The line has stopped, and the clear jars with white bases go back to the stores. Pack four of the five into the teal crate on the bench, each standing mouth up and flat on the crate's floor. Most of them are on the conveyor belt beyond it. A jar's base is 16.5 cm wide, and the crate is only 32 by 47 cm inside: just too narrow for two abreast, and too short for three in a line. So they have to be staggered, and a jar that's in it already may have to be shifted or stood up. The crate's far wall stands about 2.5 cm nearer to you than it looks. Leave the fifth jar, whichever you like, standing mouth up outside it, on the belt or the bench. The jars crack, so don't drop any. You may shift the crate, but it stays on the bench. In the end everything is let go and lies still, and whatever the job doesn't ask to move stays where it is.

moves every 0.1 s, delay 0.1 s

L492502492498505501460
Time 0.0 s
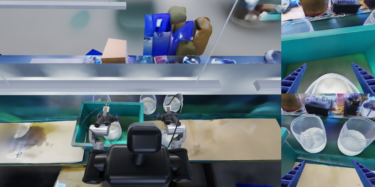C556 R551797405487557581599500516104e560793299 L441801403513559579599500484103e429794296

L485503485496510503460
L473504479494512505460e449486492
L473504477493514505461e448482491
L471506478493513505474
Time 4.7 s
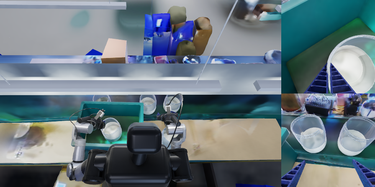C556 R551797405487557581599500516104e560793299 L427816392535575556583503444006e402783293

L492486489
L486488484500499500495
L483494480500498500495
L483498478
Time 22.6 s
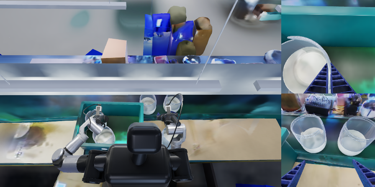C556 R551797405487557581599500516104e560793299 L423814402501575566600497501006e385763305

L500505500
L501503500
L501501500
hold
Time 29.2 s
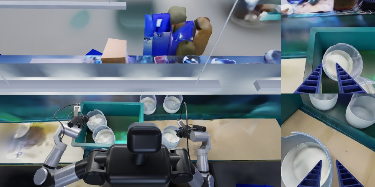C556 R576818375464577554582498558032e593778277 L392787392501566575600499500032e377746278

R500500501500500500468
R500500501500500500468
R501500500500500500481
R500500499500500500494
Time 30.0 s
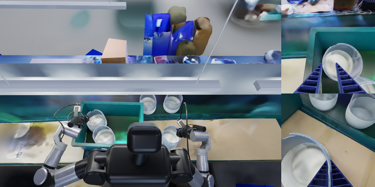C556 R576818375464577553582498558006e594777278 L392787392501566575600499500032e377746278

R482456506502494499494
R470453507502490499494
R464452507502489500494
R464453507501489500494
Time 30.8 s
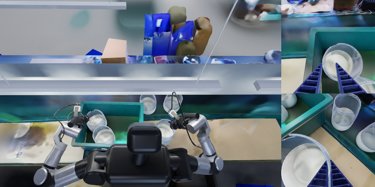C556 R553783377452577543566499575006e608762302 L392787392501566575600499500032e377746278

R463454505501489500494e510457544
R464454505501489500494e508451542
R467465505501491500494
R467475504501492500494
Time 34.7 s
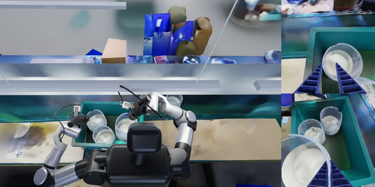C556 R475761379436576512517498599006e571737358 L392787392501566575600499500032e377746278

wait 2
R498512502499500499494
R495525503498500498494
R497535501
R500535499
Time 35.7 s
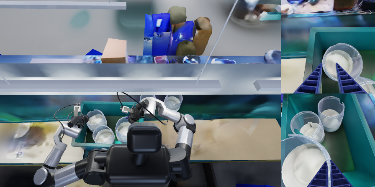C556 R474780380437577512517498599006e572747354 L392787392501566575600499500032e377746278

R500535497e501524489
R500535497e500525488
R500535497
R501534498
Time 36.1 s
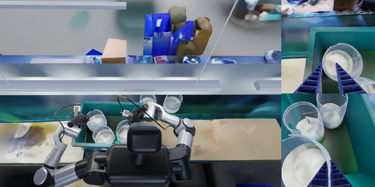C556 R473793380437577512517498599006e572756351 L392787392501566575600499500032e377746278

R501535497
R501532498
R501522498
R501517498
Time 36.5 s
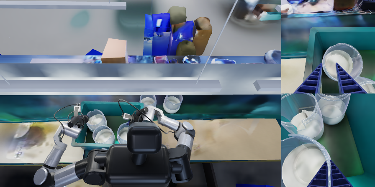C556 R474805380438577512517499599006e573761347 L392787392501566575600499500032e377746278

R500516498
R500517497
R500514498
R500511498
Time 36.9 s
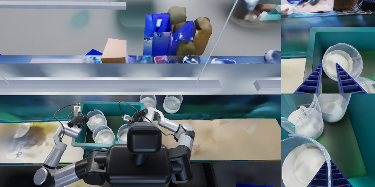C556 R474810380437577512517499599006e573764345 L392787392501566575600499500032e377746278

R501509498
R500508498
R500508498
R500508498
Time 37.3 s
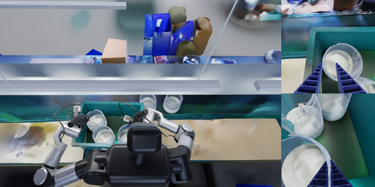C556 R474813380438577512517499599006e573765344 L392787392501566575600499500032e377746278

R500509498
R500506498
R500503498
R500502498
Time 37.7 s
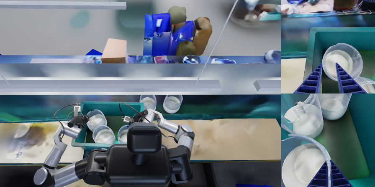C556 R474815380438577512517499599006e573766344 L392787392501566575600499500032e377746278

R500502498
R500502498
R500502498
R500502498
R500501499
R501501499
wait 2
R501501499500500500526
R500501500500500500526
R500500500500500500520
hold
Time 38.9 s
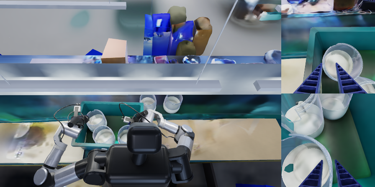C556 R474816379438577511516499599029e573766343 L392787392501566575600499500032e377746278

hold
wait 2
R511486498
R521473496
R527462503501503500500
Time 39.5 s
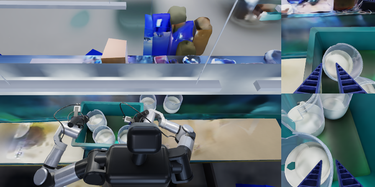C556 R477813378438577511516500599031e576764343 L392787392501566575600499500032e377746278

R527458507502505501500
R525460518503508501500
R523465525503511501500
R522474528503511501500
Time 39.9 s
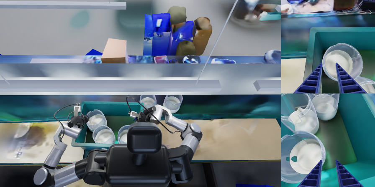C556 R487797383438577518526498597031e584758344 L392787392501566575600499500032e377746278

R521483527503510500500
R522492527503510500500e505501496
R523495529503510500500e505503495
R524500528501511501500
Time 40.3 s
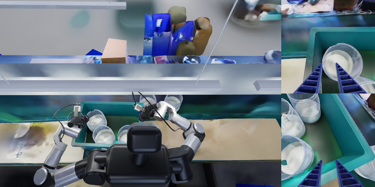C556 R496790395441575531539493592031e588755343 L392787392501566575600499500032e377746278

R524501529502511501500
R524504528502510500500
R523506528502510500500
R523507528502510501500
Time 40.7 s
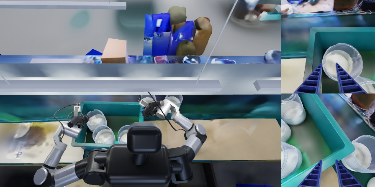C556 R505791406446573541552491585031e590755341 L392787392501566575600499500032e377746278

R524509527501509501500
R524510527501509501500
R524510528502509500500
R523512527502509500500
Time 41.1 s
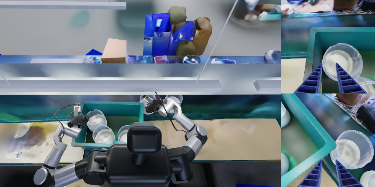C556 R514794418451571550563490577031e591756340 L392787392501566575600499500032e377746278

R522512527502509501500
R523514526501509501500
R523514526501509500500
R522514526501509500500e491509500
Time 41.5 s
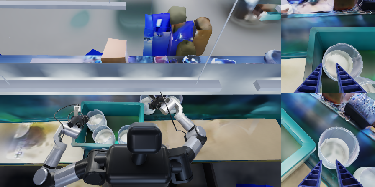C556 R522799429457570558572488568031e590758339 L392787392501566575600499500032e377746278

R522514526501508501500e490509501
R521513524501508501500
R519511520501507500500
R513508516501505500500
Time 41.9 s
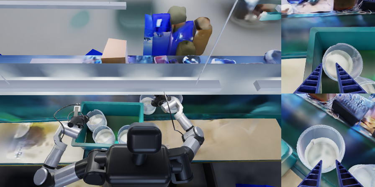C556 R531804439463568563579487560031e587760340 L392787392501566575600499500032e377746278

R508505509501503500500
R507504507501503500500
R507505508500503501500
R507505508500503501500
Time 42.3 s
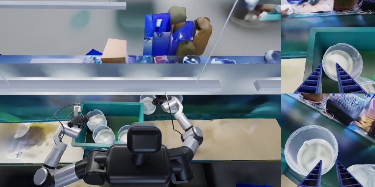C556 R534806444467567566582487555031e585761341 L392787392501566575600499500032e377746278

R505503507
R504502506501502500500
R504502505
R504502504
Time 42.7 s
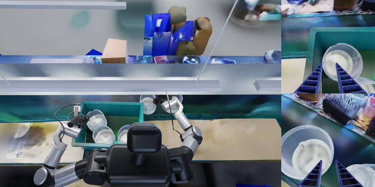C556 R536807446468566567584486553031e584761341 L392787392501566575600499500032e377746278

R504503504500502500500
R504502505
R501501503
hold
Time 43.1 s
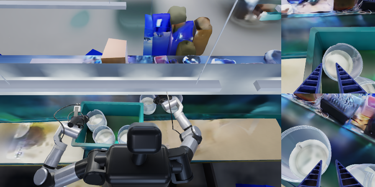C556 R537808448469566568585486552031e583761342 L392787392501566575600499500032e377746278

hold
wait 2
R497508508
R494515516
R495513511
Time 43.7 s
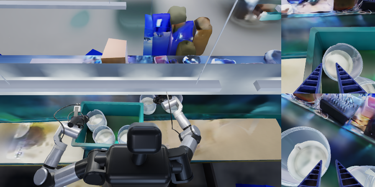C556 R536809450469566568585486552031e582761343 L392787392501566575600499500032e377746278

R497511510
R496511511
R495512510
R498509507
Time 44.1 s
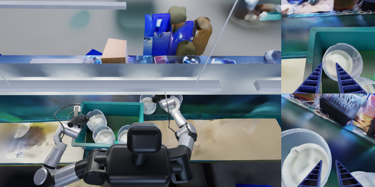C556 R534814455469566568585486552031e576761346 L392787392501566575600499500032e377746278

R498507506
R498506506
R498505505
R499505504
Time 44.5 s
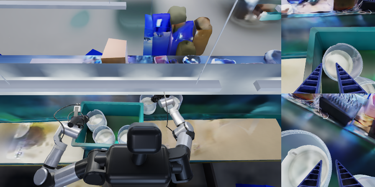C556 R533817458469566568585486551031e572760348 L392787392501566575600499500032e377746278

R499505503
R498505503
R498505504
R499503503
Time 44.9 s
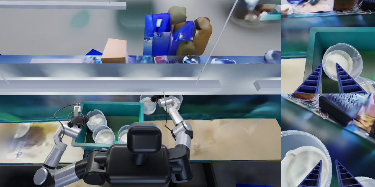C556 R532818459469566568585486551031e569760349 L392787392501566575600499500032e377746278

hold
hold
hold
hold
R500500500500500500469
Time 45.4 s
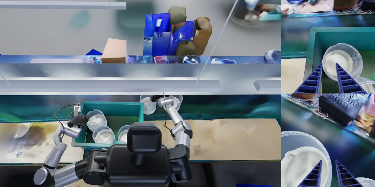C556 R532819460469566568585486551031e568759350 L392787392501566575600499500032e377746278

R500500500500500500469
R500500500500500500481
R500501500500500500493
R500501500500500500493
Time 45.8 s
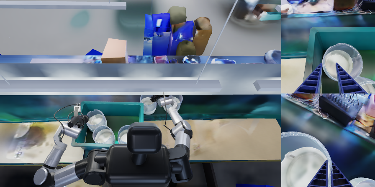C556 R532819460469566568585486551007e568759350 L392787392501566575600499500032e377746278

R500500500500500500493
R500484502
R500467505
R499446508
R498437506
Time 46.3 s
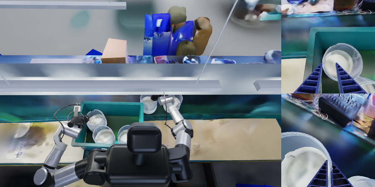C556 R533812460470568567585487551007e570756351 L392787392501566575600499500032e377746278

R498435504
R497435503
R497435503
R498435503
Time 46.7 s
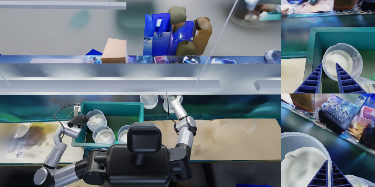C556 R533788461470567567585486552007e573747354 L392787392501566575600499500032e377746278

R498435502
R497435501
R486452494e493484506
R477471486e494498502
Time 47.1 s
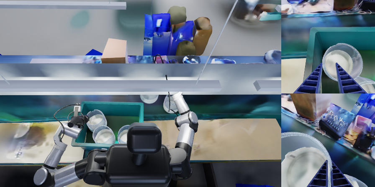C556 R532765460470567568585486551007e573737357 L392787392501566575600499500032e377746278

R480488488
R482493489501498500493
R477497484
R469497480
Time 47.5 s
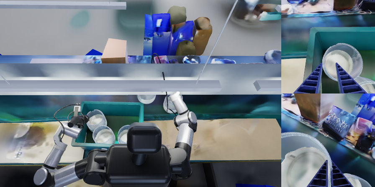C556 R524760455469567568585486552007e571737357 L392787392501566575600499500032e377746278

R469498480
R470498480
R470498480
R470497480
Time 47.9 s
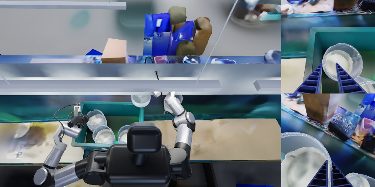C556 R512760446469567568584486552007e569740358 L392787392501566575600499500032e377746278

R470497480
R470497480
R470496480
R470496480
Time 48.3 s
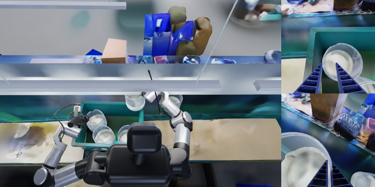C556 R500761438469567567584486552007e564741358 L392787392501566575600499500032e377746278

R469496480
R470497480
R470497480
R470496480
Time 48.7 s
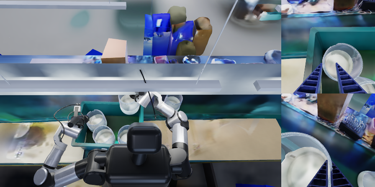C556 R489761429469567567584486552007e558742359 L392787392501566575600499500032e377746278

R470496480
R470496481
R470497481
R473497482e488488502
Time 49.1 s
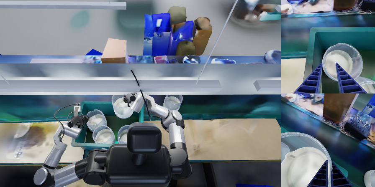C556 R477760421469567567584486552007e550741359 L392787392501566575600499500032e377746278

R478497484e493485503
R483496489
R489497494
R491497495
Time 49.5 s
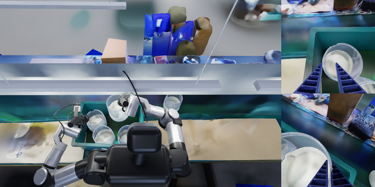C556 R469760415469567567584486553007e546737360 L392787392501566575600499500032e377746278

R492497495500500501493e501486502
R490498494e502484503
R494496498
R494498497
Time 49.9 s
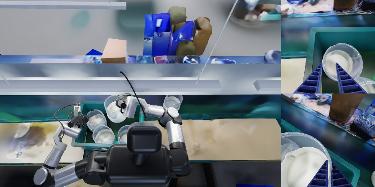C556 R466760412468567567584487553007e545733361 L392787392501566575600499500032e377746278

R494498497
R495498497e501487501
R495497497e502485502
R496496499
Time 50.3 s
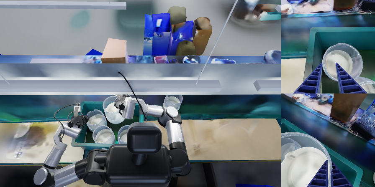C556 R463760411468567567584487553007e544731361 L392787392501566575600499500032e377746278

R497497499
R498497500
R499497501
R500498501
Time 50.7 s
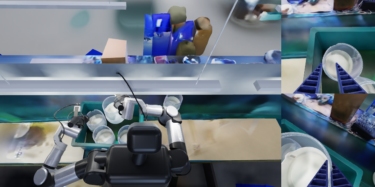C556 R463760410468567567584487553007e543730361 L392787392501566575600499500032e377746278

R499498500
R499498500
R500498500
R500498500
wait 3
R499514501
R498528502
R500540500
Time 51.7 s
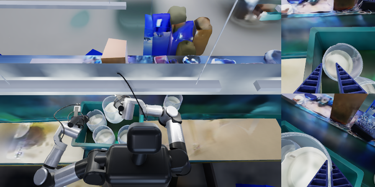C556 R462762411468566568584487553007e544731361 L392787392501566575600499500032e377746278

R500539499
R500539498
R500539498
R500539498
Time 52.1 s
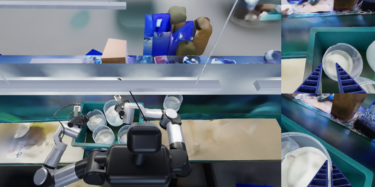C556 R462777411468566568584487553007e545739360 L392787392501566575600499500032e377746278

R500539498
R501540498
R501540498
R501539498
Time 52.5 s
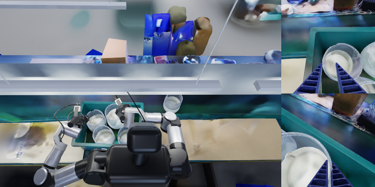C556 R462792411468566568584487553007e546747358 L392787392501566575600499500032e377746278

R501536498
R501525498
R501520498
R500519499
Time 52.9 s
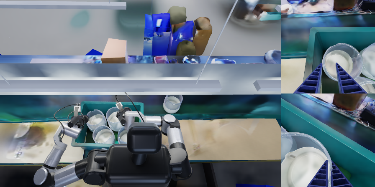C556 R462803411468566568584487553007e547752355 L392787392501566575600499500032e377746278

R501520498
R500516498
R500512498e500499500
R500511499e500498501
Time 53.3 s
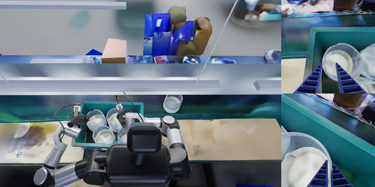C556 R462809411468566568584487553007e546755354 L392787392501566575600499500032e377746278

R501508500
R501508500
R500508498
R500508498
